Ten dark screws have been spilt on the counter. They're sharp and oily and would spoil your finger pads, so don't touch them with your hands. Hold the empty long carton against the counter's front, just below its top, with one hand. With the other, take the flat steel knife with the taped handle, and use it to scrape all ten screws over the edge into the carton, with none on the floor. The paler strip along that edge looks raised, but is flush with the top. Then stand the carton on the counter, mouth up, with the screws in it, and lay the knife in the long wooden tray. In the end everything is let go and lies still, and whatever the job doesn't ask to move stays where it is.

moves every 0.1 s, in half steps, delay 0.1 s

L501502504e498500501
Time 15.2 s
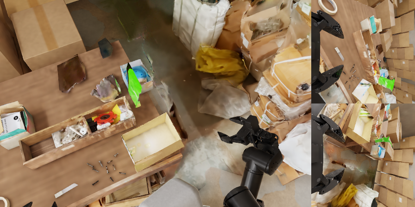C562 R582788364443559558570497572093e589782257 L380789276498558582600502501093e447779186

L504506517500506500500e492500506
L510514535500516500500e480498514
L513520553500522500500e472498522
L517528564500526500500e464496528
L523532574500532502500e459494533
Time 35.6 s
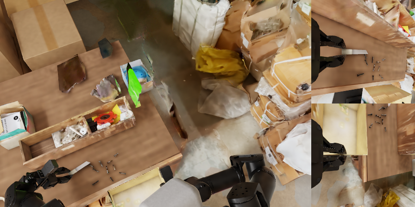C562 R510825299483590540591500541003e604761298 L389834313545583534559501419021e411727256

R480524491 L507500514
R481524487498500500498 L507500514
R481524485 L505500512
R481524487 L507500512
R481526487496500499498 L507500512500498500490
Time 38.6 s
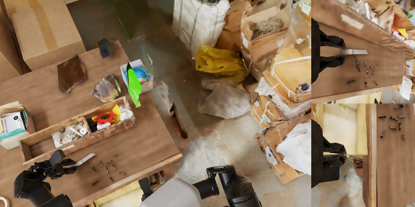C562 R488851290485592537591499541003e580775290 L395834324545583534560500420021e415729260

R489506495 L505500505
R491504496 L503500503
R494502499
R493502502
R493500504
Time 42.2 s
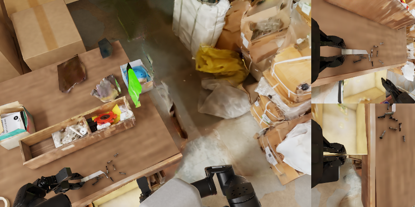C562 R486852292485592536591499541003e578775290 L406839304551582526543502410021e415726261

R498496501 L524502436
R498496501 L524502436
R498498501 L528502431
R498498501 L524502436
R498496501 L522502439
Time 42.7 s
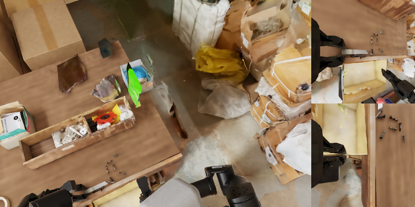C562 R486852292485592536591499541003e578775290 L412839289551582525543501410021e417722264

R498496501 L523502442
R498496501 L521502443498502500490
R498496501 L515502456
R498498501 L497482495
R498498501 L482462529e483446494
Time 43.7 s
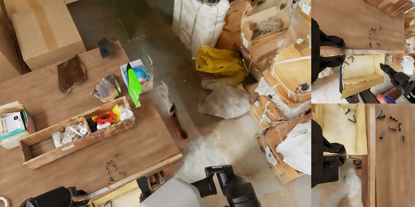C562 R486852292485592536591499541003e578775290 L415834283551583524542500409021e417716265

R498498501
R498498501
R498498501
R498498501
R498498501
R498498501
R498498501
R498498501
R498498501 L501500529500498500490
R498498501 L501500560500496500490
R498498501 L504496573
R498498501 L504496573502498500490
R498498501 L502498575500496500490
R498498501 L505496571
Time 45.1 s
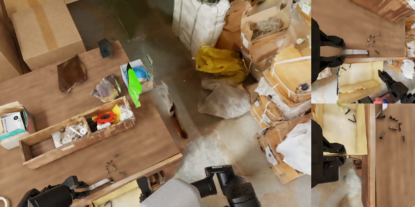C562 R486852292485592536591499541003e578775290 L415835295550583524545499411021e419715267

R498498501 L505498569504498501490
R498498501 L505500571502496500490
R498498501 L506500567e502504500
R498498501 L505498569502498499490e500508500
R498498501 L504498575502496499490
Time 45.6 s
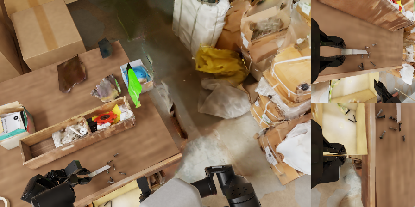C562 R486852292485592536591499541003e578775290 L415835312549583526548499412021e420716268

R498498501 L504500567
R498498501 L505508547502500500490
R498498501 L503516528
R498498501 L503524513
R498498501 L502528507
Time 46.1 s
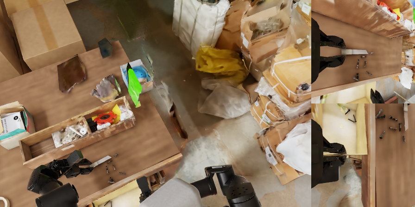C562 R486852292485592536591499541003e578775290 L415837324549583528549500413021e422720268

R498498501 L517520475
R498498501 L530506448500502500490
R498498501 L536504433496504499490
R498498501 L536504433496506501490
R498498501 L536502431498506501490e499466504
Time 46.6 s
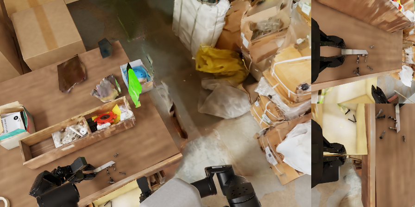C562 R486852292485592536591499541003e578775290 L421839316550582528548501412021e422719269

R498498501 L536504431e496470501
R498498501 L536502431496502499490
R498498501 L537504429496504499490
R498498501 L534504430498506500490
R498498501 L534504430498506500490
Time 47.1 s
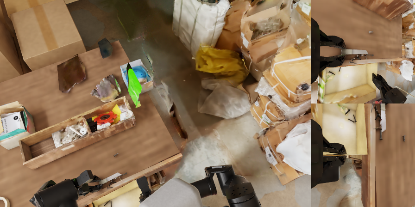C562 R486852292485592536591499541003e578775290 L430839300551582526544501410021e423713270

R498498501 L529506435497508497490e436470451
R498498501 L516506463497504497490e437474449
R498498501 L500500500500500500490
R498498501 L500500500500500500490
R498498501 L503502495500506502490
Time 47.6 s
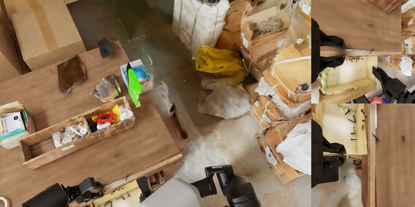C562 R486852292485592536591499541003e578775290 L433839294552582524542501409021e418709266

R498498501 L504504491
hold
Le522512518
Le522510518
L500504492
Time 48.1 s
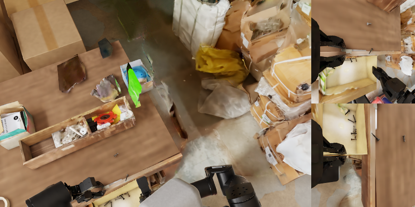C562 R486852292485592536591499541003e578775290 L434839294552582524540501408021e419710267

hold
hold
hold
L494488525
L489476553
L489464578
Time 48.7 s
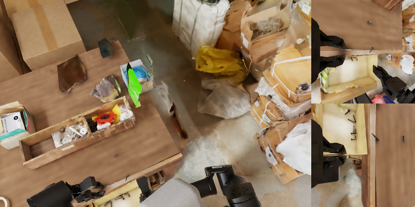C562 R486852292485592536591499541003e578775290 L433838295552583521539499408021e420710268

L495472559
L497486559
L496496571e499508498
L499494586504498499490e498514500
L499492586504496499490
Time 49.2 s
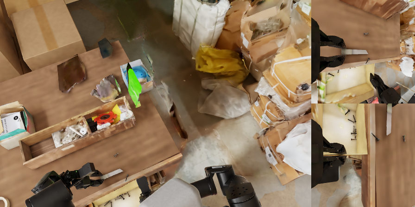C562 R486852292485592536591499541003e578775290 L431835309551583521540499408021e420708268

L500496582
L502496581
L502498581504498499490
L504498583
L507496580
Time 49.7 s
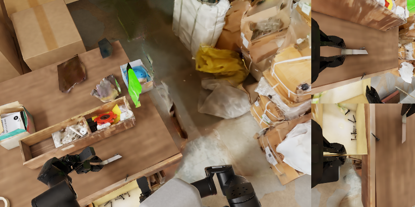C562 R486852292485592536591499541003e578775290 L428835328550583523542499409021e422715269

L508504560e509546498
L511512538
L514520520
L514524512
L528514480
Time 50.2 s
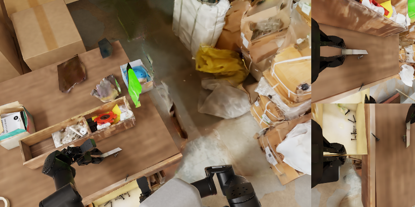C562 R486852292485592536591499541003e578775290 L427838337550583524543500410021e423724269

L541504453503506497490
L545502427497510495490
L529502450497508497490
L529504450498506500490
L534504439500508500490
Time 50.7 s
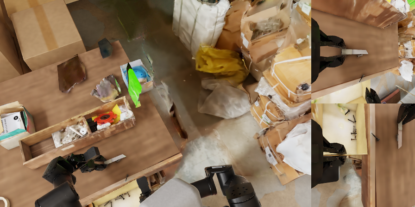C562 R486852292485592536591499541003e578775290 L434839328551583523539501408021e422718269

L540504423497510497490e491468496
L525504449497506497490e487480493
L526502447497508497490
L531504434498516500490
L530504429498518500490
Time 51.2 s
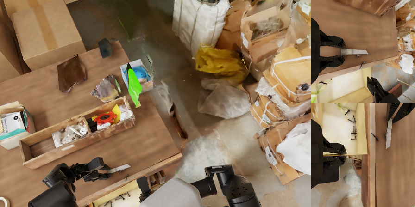C562 R486852292485592536591499541003e578775290 L440839314553583519531502405021e420712268

L526504430498520500490
L526504430496520499490e500492500
L524504436496516499490e499492498
L518504455498508500490
L500500500500500500490
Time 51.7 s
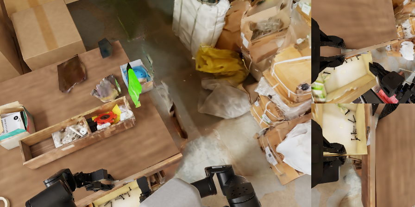C562 R486852292485592536591499541003e578775290 L445839301555583511516502401021e420709268

L500500500500500500490
L495500511
hold
hold
hold
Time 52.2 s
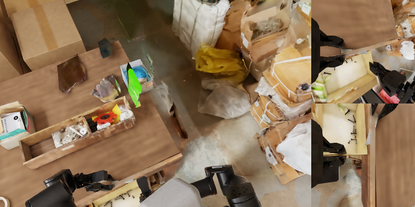C562 R486852292485592536591499541003e578775290 L445839301554583511516503401021e420708268

R500496498 L497492505
R503496497 L491484512500498500490
R505496495 L484478521502496500490
R508496492 L484476523504494501490
R511498490 L486476521
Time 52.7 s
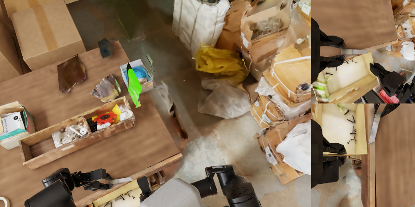C562 R486852292484592537591500541004e578775290 L443837302554584511517503401021e420706268

R513500489 L486476521502496500490e486480488
R516500487 L484476523501496502490e485480486
R518502484 L487474526
R516506486 L496482517
R520502486 L489486518504494501490
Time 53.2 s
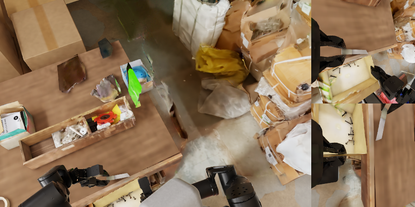C562 R486850291483591538592500540004e580775290 L439832306552585513519503402021e418702266

R525496492 L482482520504494501490
R526494494 L481478520502494500490
R524494496 L478480521503494503490
R523494498 L479480526503494503490
R523492498 L481480520503494503490
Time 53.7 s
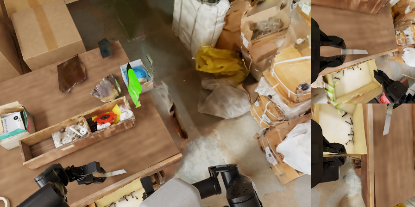C562 R489847292483591537592500540004e583774291 L435829309549585516523505403021e417699265

R523492498 L481480520503494503490e489486487
R520496495 L483482516502494500490e489490487
R522496495 L487482519502494499490
R524494496 L484482521504494501490
R523492500 L480478524503494503490
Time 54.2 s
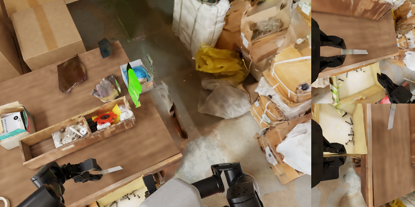C562 R493844293483591537592500540004e586772293 L430825312547586519527506404021e415697263

R523492500 L480478524503494503490
R523492498 L481480520503494503490
R524492496 L479480519504494501490
R523492498 L479480519504494501490
R519496497 L483484518
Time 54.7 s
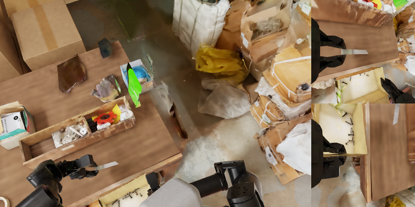C562 R496840295483591537592500540004e589770294 L425821316543587522532509406021e415694262

R519496497 L484482521501496502490
R522494495499496498497 L481482520501494502490
R523494498 L481478524503494503490
R523494498 L480478524504494501490
R521492497 L480478522504494501490
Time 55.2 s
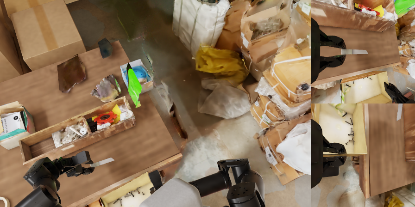C562 R499836296482591538591501541004e593768296 L420818320540588525536510407021e415692261

R523492498 L478480521503494503490
R523492498 L480478524503494503490
R521496497 L484482521504496501490
R519496497 L485482519504496501490
R521494497 L482480520503494503490
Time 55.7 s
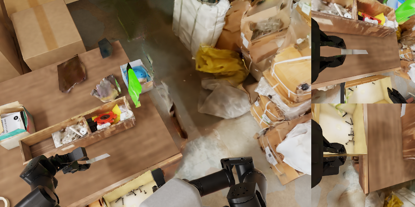C562 R502833297482591537591501541004e596766297 L415814323537589527539512409021e415690260

R523492498 L480478524503494503490
R523492498 L480478522503494503490e496492493
R523492500 L480480522503494503490
R523492500 L481476524504494501490
R523492500 L481478524504496501490
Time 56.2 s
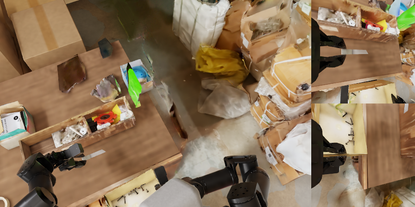C562 R505829299482591537591501541004e599764298 L410811327533590530544514411021e414688259

R519496497e511482513 L484482521504496501490
R519496497e511482515 L483482518504496501490
R523494498 L482480520504494501490
R524492496 L480478524503494503490
R524492496499496496497 L480478522503494503490
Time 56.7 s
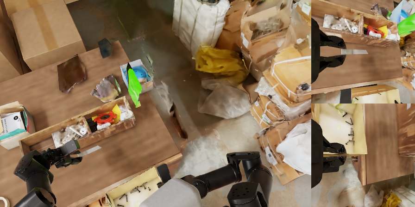C562 R508826300482591538591501541004e602760301 L405807330530590532547516413021e414687258

R523492500 L481476524503494503490
R523494500 L482478522503496503490
R521492499 L481478524506496501490
R519496497 L485482519504496501490
R521494497 L485484519504494501490
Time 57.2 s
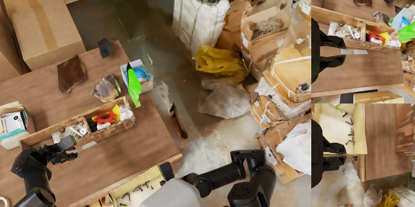C562 R511822302482591538591500542004e605757302 L400804334526590535550519416021e415686258

R523492498e515476512 L481484524503494503490
R523490500e515474514 L481484526503494503490
R523490500 L481484526503494503490
R523492498 L482488522503494503490
R523492498 L484488523503494503490
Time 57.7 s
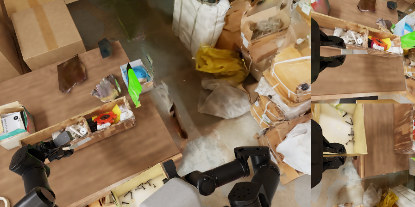C562 R514818303482591538591500542004e608752304 L394801338521590537555521419021e415686259

R521494499 L486488521504496501490
R516498496 L494490517
R511500497 L494492515502498500490
R510498501499498498497 L490492514502496500490
R512498503e505480512 L491492518504496501490
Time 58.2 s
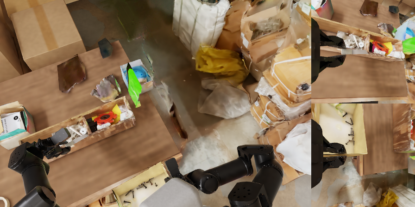C562 R516815304482591538591500542004e610750305 L391799341517590539557523421021e415686259

R510498502e503480513 L492492516
R510500501 L494492515504498501490
R511500499 L494492515
R511502499 L497492514502498500490
R509502498500498498497 L497492514
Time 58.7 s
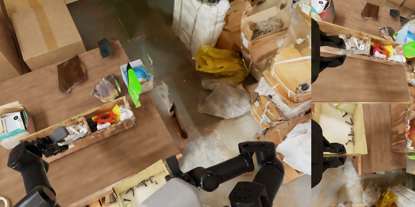C562 R516813306481591538590501543004e611746307 L388798343515590541559525423021e416687260

R509502498 L498492514502498500490
R511504497e500486508 L497494514
R511504497e499484512 L497492514504498501490
R510502501 L497492512
R511502497 L497492512502498500490
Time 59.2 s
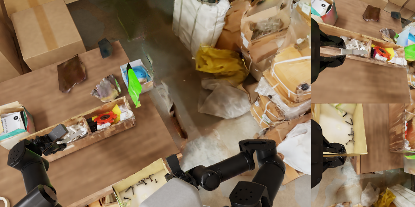C562 R516812308481590539590501543004e611744308 L386798344513590541560526424021e416688260

R511502497 L497492512
R511502499 L497492514502498500490e495504497
R510502501 L497494512e493504494
R509502498 L498494514
R509504496 L500496508
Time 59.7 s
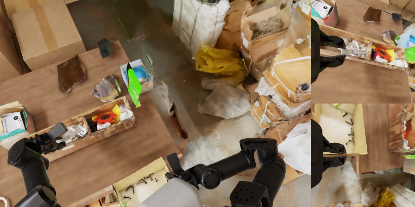C562 R516810309481590539590501543004e611743309 L384797346511590542561527425021e415688260

R510508494e499492506 L500496506
R510508494e499492506 L503496505
R510508492 L503496505
R510510492 L503496505
R510508494 L503496505
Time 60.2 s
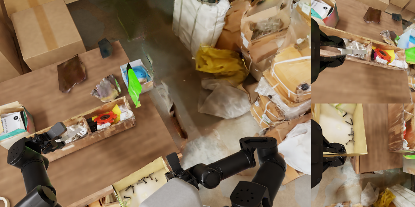C562 R516810309481590539590501543004e611742310 L384797346511590542561527425021e415689260

R507506498 L503498505
R504504499
hold
hold
hold
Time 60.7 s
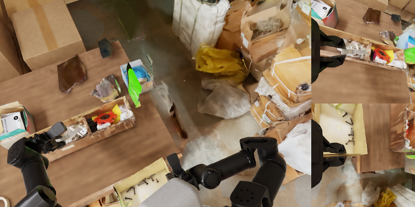C562 R518811308482591538590500544004e612741310 L384796347512590542561527425021e415689260

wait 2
R496492509503500503497 L497504503501498502490
R494484517505500505497 L496506507
R490478522504500507497 L496510507501500502490
R488476522504500507497 L494510509
R490476522504498507497 L493510511503500503490
R491480518503498505497 L497508512
